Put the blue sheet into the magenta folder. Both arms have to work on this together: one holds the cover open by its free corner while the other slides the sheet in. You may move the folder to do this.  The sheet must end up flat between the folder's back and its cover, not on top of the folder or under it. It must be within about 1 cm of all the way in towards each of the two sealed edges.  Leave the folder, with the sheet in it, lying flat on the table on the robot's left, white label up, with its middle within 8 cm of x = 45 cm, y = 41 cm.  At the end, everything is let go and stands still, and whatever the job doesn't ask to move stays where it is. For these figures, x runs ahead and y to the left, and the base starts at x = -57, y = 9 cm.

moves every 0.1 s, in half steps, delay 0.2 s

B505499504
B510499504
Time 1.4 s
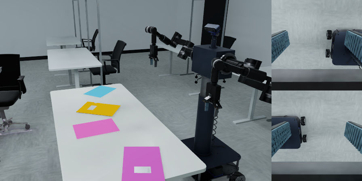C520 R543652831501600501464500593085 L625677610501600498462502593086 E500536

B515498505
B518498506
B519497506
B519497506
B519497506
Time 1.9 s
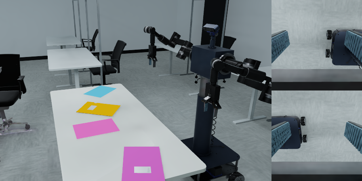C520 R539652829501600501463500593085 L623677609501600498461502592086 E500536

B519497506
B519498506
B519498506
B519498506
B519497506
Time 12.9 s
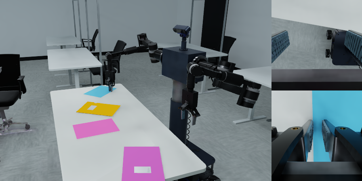C520 R434716832500600501411499545012 L582677581501600499447502585086 E500536

R500500500500500500493
R500500500500500500493
R503494499
R504488498
R509474494499500497493
R513460494498500496493
R518444490496500495493
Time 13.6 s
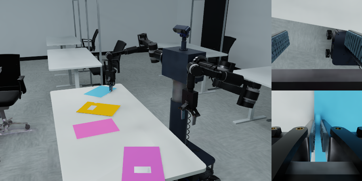C520 R435714831501600501410500544008 L582677581501600499447502585086 E500536

R522432488496500495493
R523420486495500492493
R524414487494500491493
R526412485493500489493
R523412486492500486493
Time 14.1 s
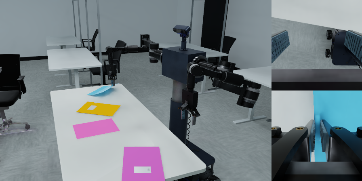C520 R442697828507600497410508544008 L582677581501600499447502585086 E500536

R517418487491500485493
R515422488490500482493
R511434493492500483493
R506444494493500484493
R502458497492500486493
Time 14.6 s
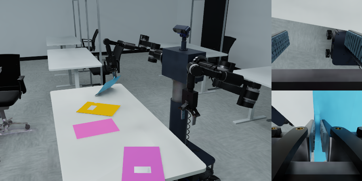C520 R448674825524597489414526543008 L582677581501600499447502585086 E500536

R498468496493500489493
R496472500496500491493
R496472500497500493493
R497472501
R497470501
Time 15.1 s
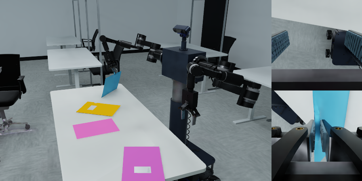C520 R447666825533593484417537542008 L582677581501600499447502585086 E500536

R497472501
R498472499
R500480500
R500486500
R498494499
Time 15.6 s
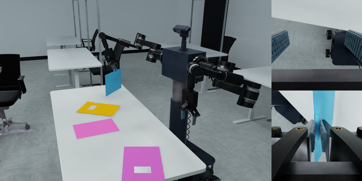C520 R447658825534593483417538542008 L582677581501600499447502585086 E500536

hold
hold
hold
hold
hold
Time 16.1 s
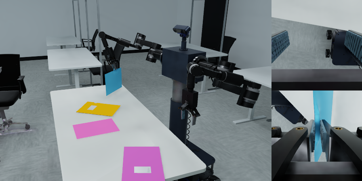C520 R447657825534593483417538542008 L582677581501600499447502585086 E500536

hold
hold
hold
hold
hold
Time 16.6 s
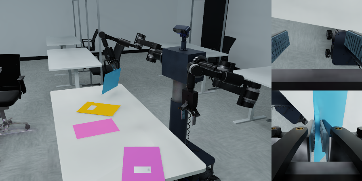C520 R447657825534593483417538542008 L582677581501600499447502585086 E500536

hold
hold
hold
hold
hold
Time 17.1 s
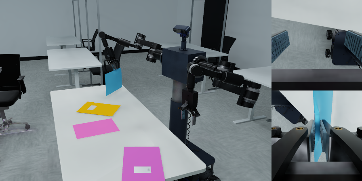C520 R447657825534593483417538542008 L582677581501600499447502585086 E500536

hold
hold
hold
hold
hold
